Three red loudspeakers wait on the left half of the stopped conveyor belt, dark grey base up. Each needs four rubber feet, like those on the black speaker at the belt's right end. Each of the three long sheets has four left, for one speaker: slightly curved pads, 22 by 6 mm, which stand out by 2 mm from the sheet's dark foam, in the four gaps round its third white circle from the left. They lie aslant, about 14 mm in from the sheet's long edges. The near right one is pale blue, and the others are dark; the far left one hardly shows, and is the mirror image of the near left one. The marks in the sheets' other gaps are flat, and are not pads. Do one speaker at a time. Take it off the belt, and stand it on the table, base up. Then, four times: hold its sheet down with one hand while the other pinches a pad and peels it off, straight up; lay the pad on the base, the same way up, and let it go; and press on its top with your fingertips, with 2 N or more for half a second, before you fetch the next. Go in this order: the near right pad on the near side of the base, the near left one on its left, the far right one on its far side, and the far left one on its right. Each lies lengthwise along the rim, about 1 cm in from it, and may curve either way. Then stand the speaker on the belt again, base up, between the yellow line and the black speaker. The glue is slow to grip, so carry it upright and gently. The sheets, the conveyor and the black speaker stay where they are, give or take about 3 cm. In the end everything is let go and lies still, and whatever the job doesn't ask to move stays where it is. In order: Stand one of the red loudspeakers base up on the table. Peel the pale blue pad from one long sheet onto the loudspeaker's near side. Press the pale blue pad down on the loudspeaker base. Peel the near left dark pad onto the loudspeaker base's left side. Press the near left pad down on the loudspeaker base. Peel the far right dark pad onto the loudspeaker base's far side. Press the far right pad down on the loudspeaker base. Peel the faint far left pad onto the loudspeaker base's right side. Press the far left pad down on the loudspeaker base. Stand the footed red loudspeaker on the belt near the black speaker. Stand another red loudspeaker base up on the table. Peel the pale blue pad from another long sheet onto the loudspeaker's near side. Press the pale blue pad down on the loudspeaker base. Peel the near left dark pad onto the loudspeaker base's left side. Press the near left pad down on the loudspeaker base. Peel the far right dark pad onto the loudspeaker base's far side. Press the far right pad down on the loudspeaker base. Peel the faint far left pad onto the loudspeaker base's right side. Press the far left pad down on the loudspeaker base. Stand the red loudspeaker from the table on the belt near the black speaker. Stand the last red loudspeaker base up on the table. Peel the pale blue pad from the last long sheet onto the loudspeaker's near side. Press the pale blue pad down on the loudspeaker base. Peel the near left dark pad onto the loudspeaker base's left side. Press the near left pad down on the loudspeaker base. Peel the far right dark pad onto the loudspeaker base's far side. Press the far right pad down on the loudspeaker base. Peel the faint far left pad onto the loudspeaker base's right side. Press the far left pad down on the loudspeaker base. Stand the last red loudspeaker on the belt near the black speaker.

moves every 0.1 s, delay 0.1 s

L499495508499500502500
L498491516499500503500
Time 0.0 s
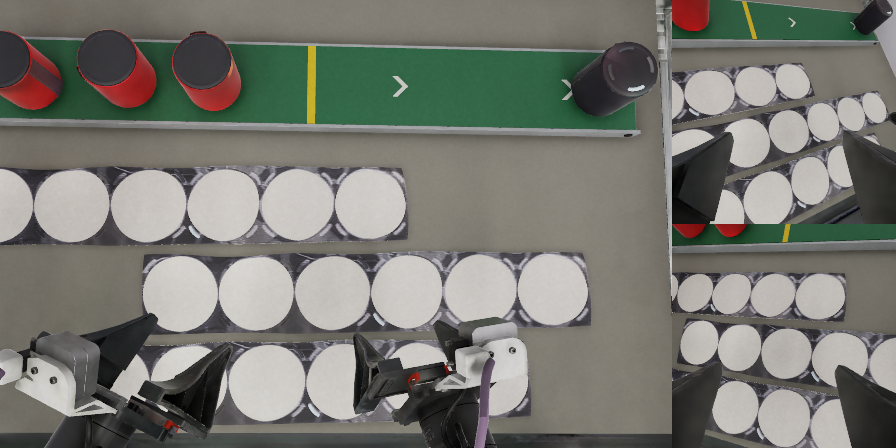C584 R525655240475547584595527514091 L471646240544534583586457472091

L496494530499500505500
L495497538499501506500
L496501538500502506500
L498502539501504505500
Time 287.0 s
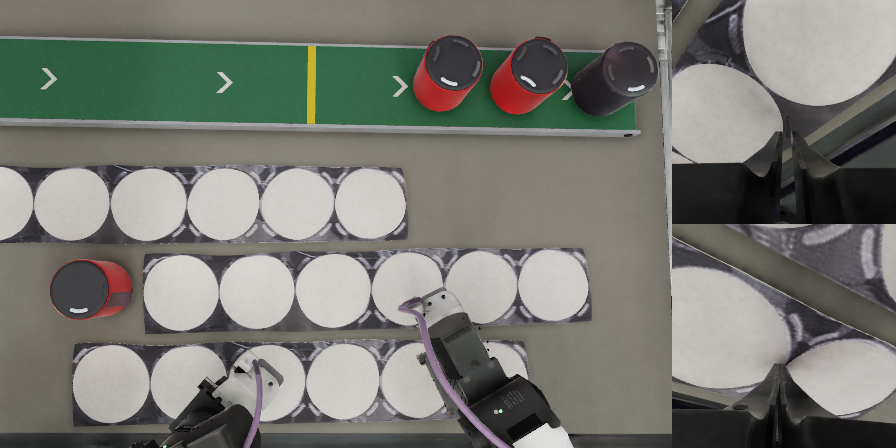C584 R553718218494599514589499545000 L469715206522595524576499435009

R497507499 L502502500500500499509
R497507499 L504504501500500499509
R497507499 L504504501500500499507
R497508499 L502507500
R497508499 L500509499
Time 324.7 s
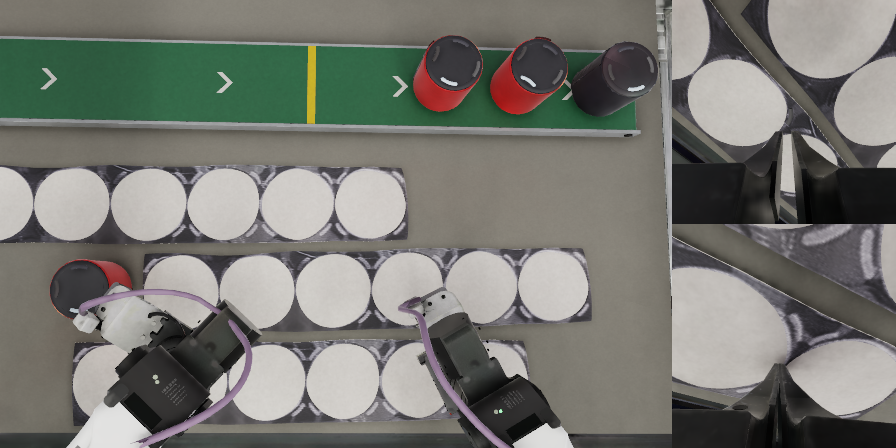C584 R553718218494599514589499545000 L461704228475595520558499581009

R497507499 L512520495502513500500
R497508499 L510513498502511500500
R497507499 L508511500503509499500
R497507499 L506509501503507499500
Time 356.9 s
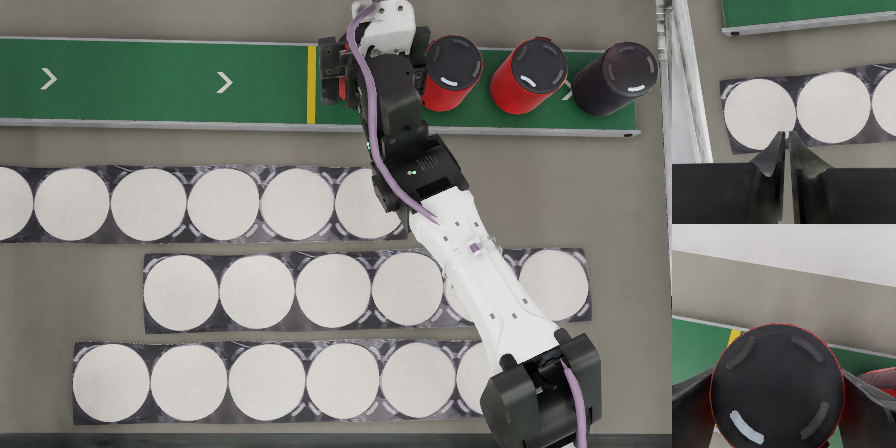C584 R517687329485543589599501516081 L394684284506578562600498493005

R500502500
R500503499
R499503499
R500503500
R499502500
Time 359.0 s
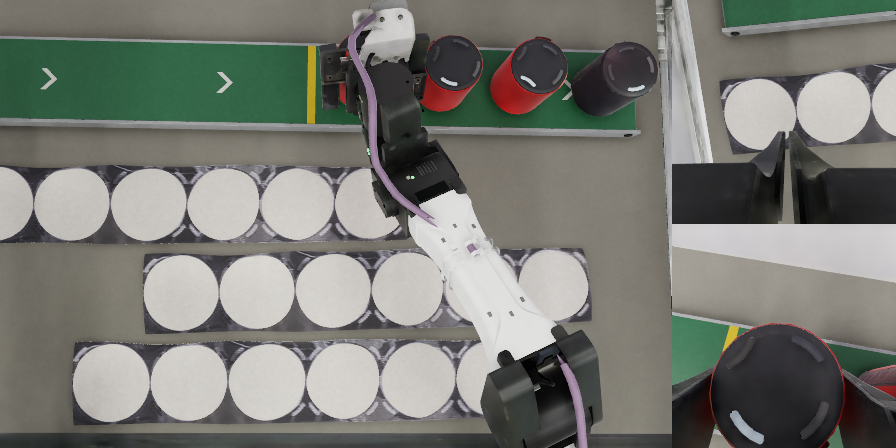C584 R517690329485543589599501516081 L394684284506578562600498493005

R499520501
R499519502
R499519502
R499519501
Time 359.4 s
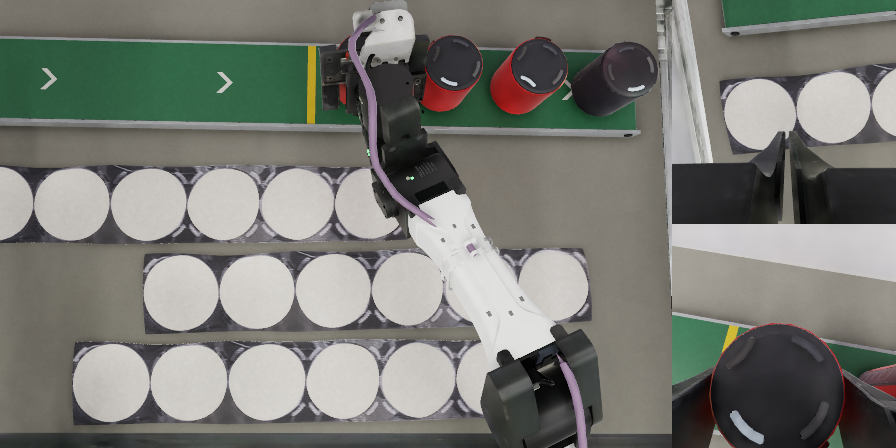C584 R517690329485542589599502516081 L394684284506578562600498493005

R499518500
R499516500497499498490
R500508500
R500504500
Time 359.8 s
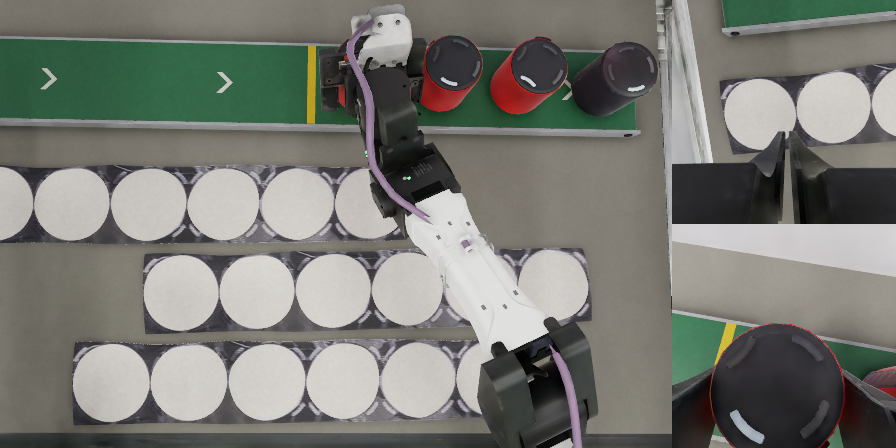C584 R517694329485542589599501516081 L394684284506578562600498493005

R500504500
R500504500
R500504500
R500504499
R500504499
R500504499
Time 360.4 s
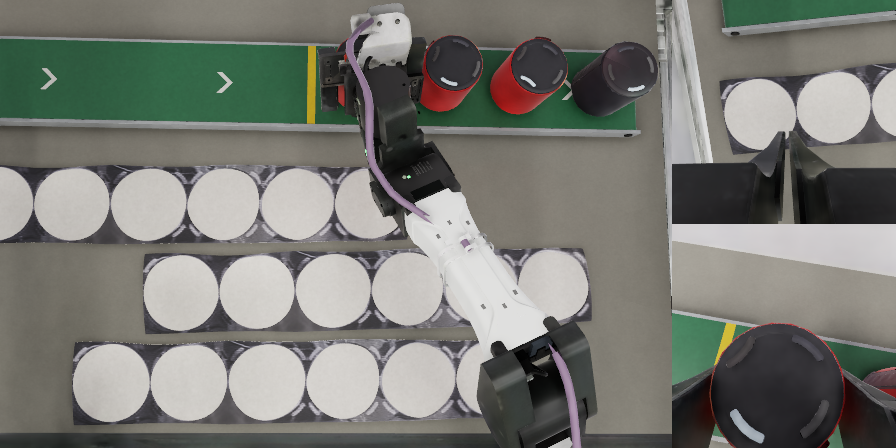C584 R517694329485543589599501516081 L394684284506578562600498493005

R500504499
R500503499
R500503499
R501503499
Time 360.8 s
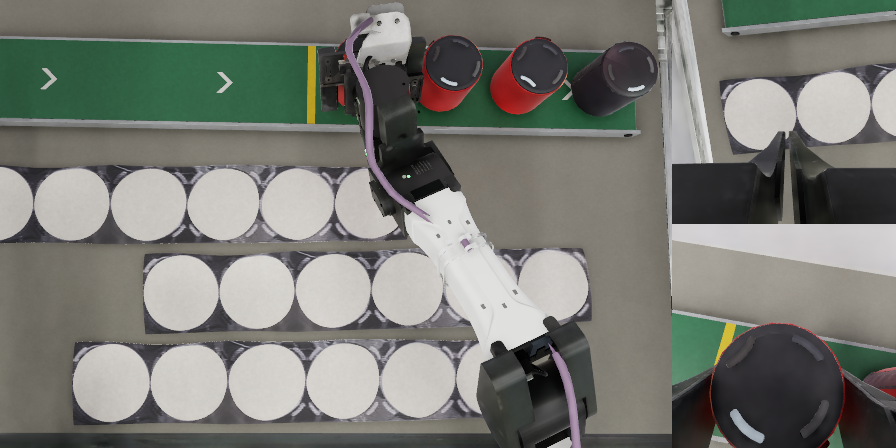C584 R517694329485543589599501516081 L394684284506578562600498493005

R501503499
R501503499
R501503499
R501503499
R501503499
R501503499500500500514 L501500500500500500540
R501503499500500500511 L501500500500500500540
R501503499500500500510 L500500500500500500540
L500500500500500500540
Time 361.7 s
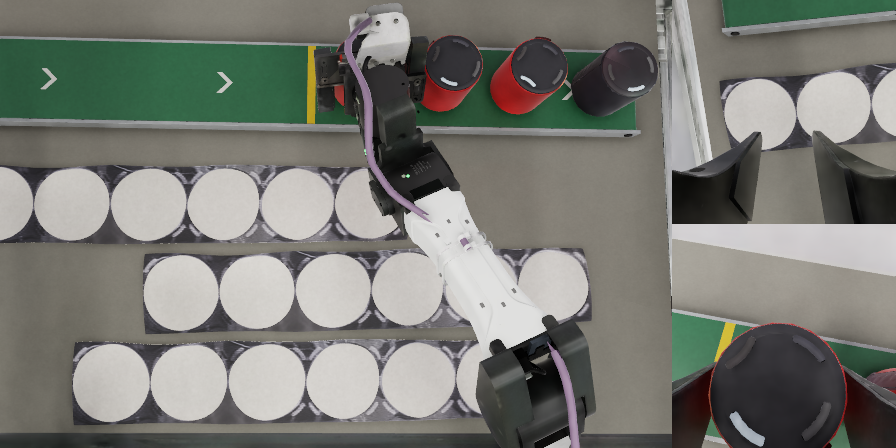C584 R517695329485543589599501517090 L394684284506578562600498493045

R501498499 L500500500500500500540
R501498498 L501500500500500500528
R501498498 L500500500500500500508
R501497499
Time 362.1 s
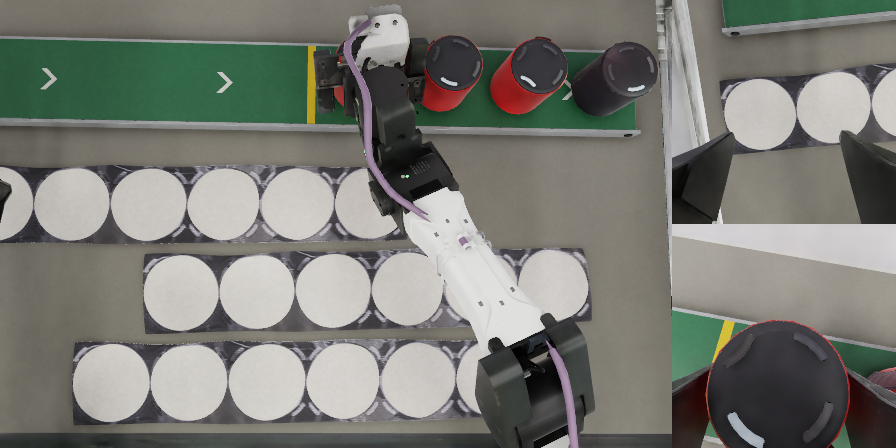C584 R517696329485544589599500517090 L394684284506578562600498493089

R500494500
R500492501
R500493501
R501486493
R502478486
R503468476
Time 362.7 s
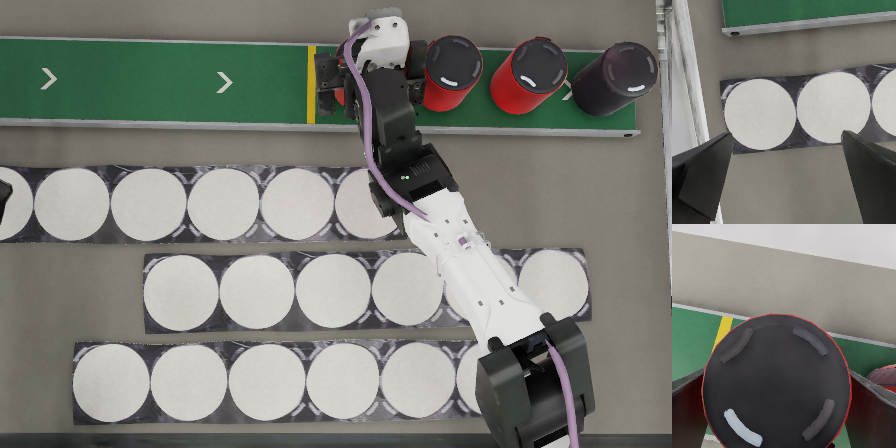C584 R518697328485545588599500517090 L394684284506578562600498493090

R503454471
R503453472
R502458473
R500469475
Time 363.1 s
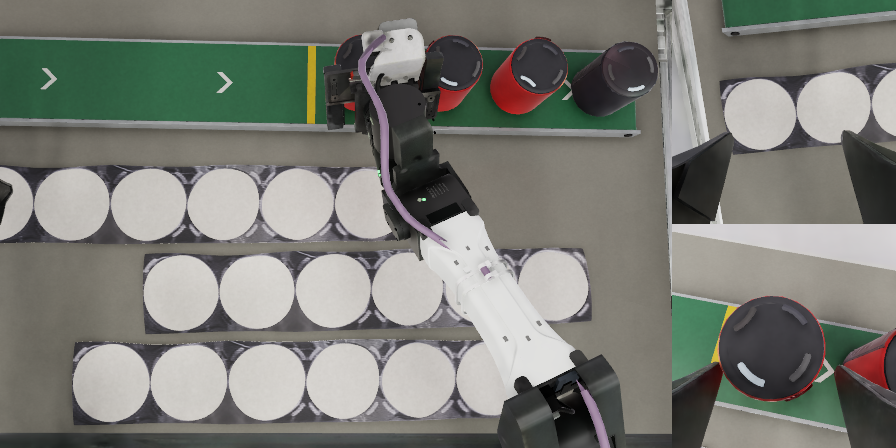C584 R520686321484543589599501517090 L394684284506578562600498493090

R500481475
R499489476496501499500
R499494481496502499500
R499494484497502499500
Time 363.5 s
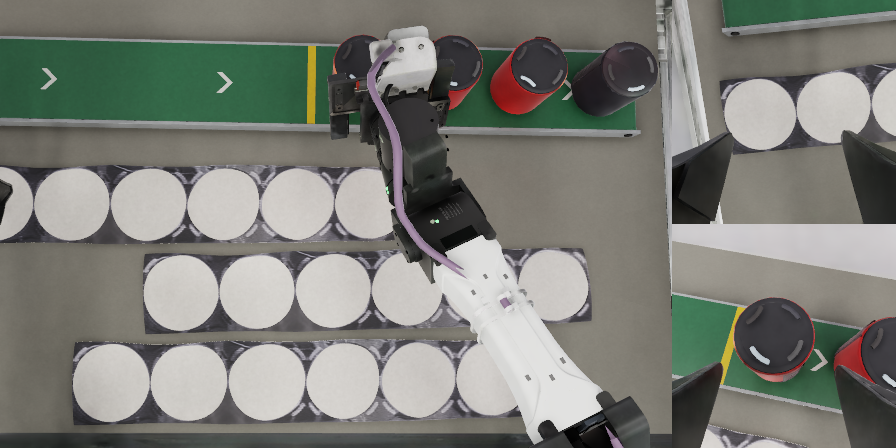C584 R521679316483541590598501518090 L394684284506578562600498493090

R499494485497502499500
R499494484497501499500
R499492485
R499491485
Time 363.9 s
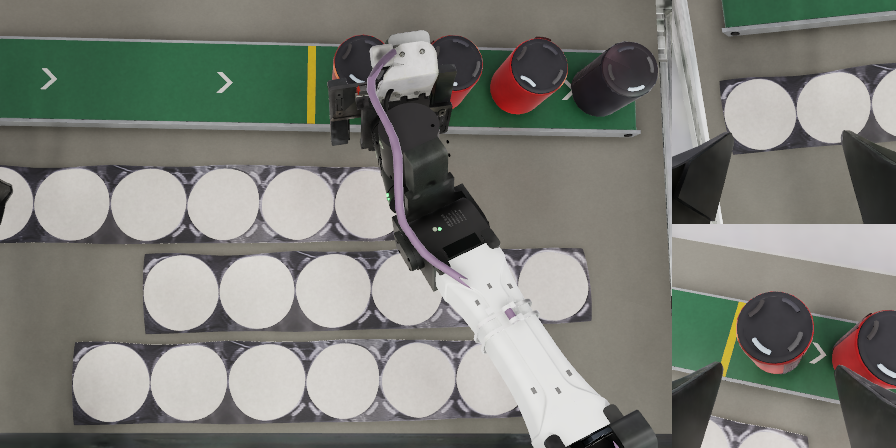C584 R521677314484542589598501517090 L394684284506578562600498493090

R499492485
R498494486
R498497488
R497498491
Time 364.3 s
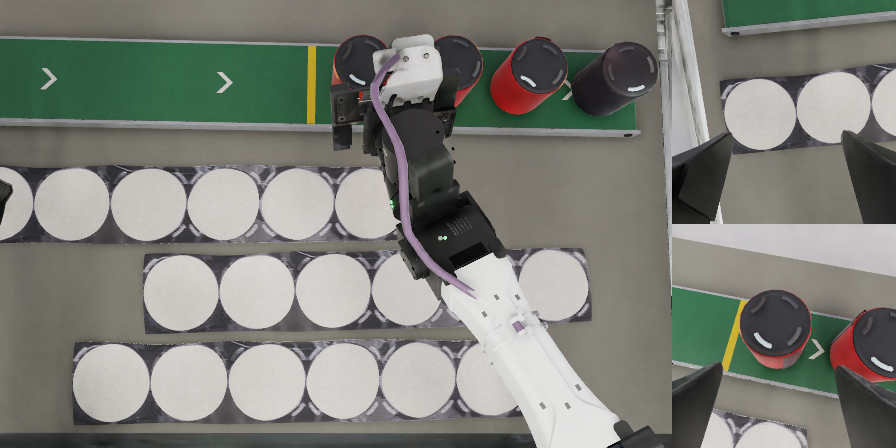C584 R521674312484542589598501518090 L394684284506578562600498493090

R498500492
R498500492
R498500492
R498500492
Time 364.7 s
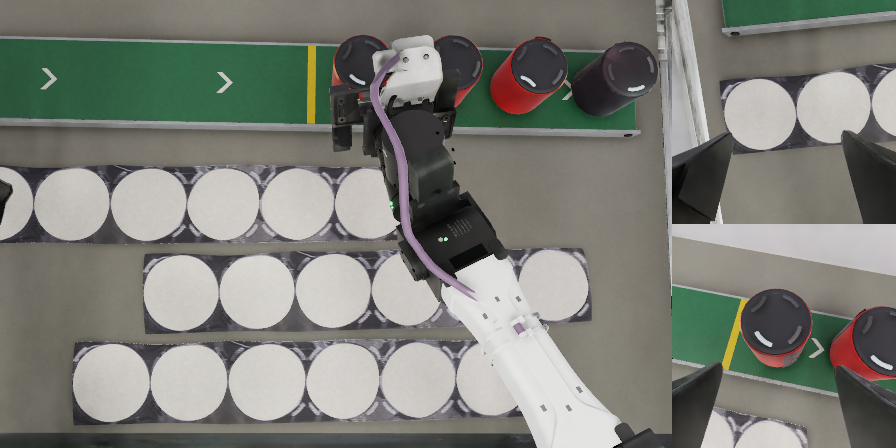C584 R521674312484542589598501518090 L394684284506578562600498493090

R498499493
R499499495
hold
hold
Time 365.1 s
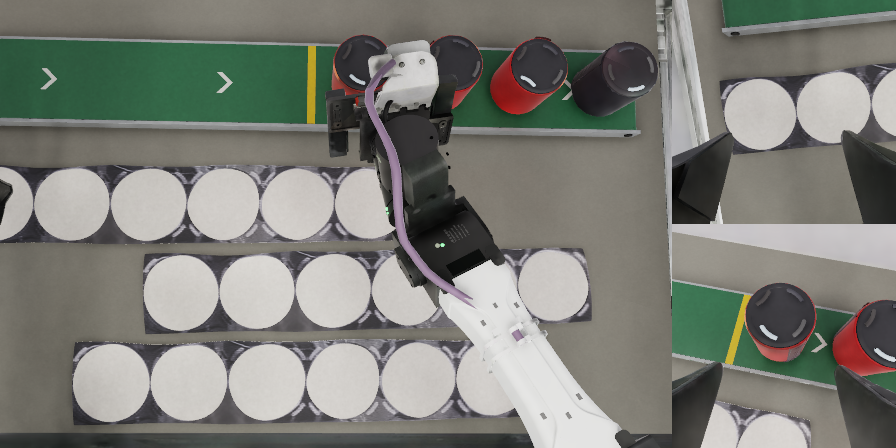C584 R521674310484543589599501517090 L394684284506578562600498493090

hold
hold
hold
hold
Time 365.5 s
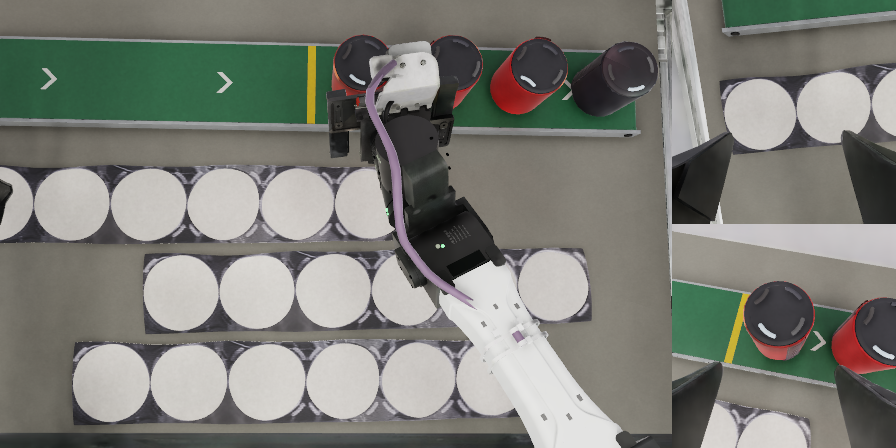C584 R521674309485544589599501516090 L394684284506578562600498493090

hold
hold
hold
hold
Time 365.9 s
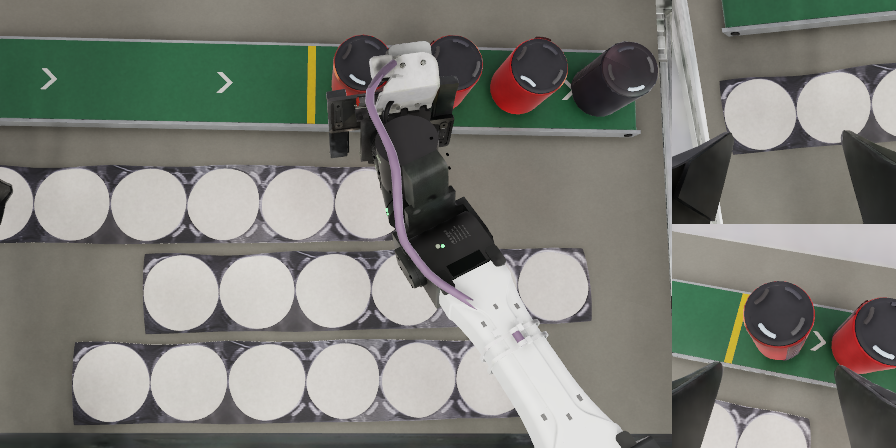C584 R521674309485544589599501516090 L394684284506578562600498493090

hold
hold
hold
hold
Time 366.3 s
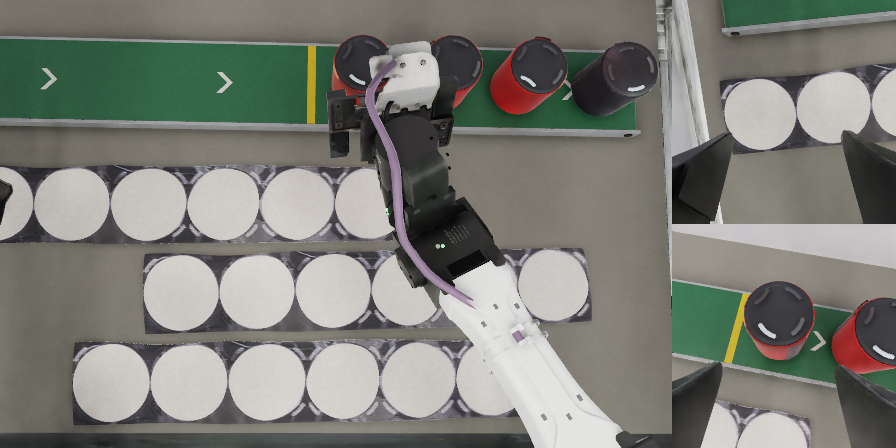C584 R521674309485544589599501516090 L394684284506578562600498493090

hold
hold
hold
hold
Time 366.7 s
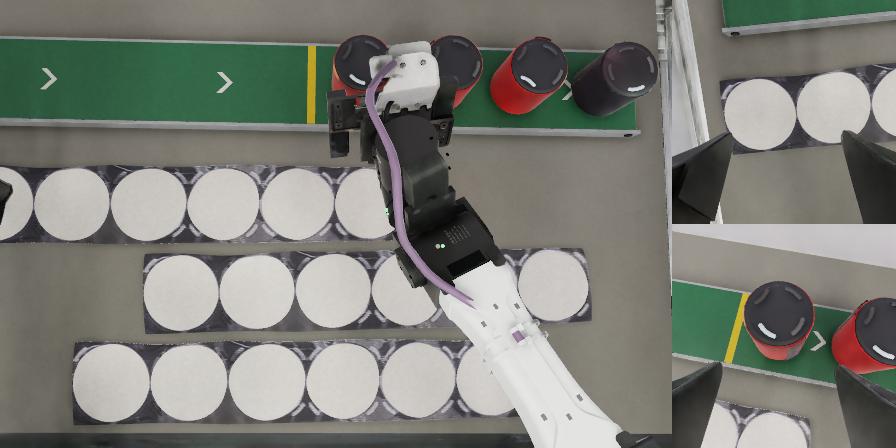C584 R521674309485544589599501516090 L394684284506578562600498493090

done
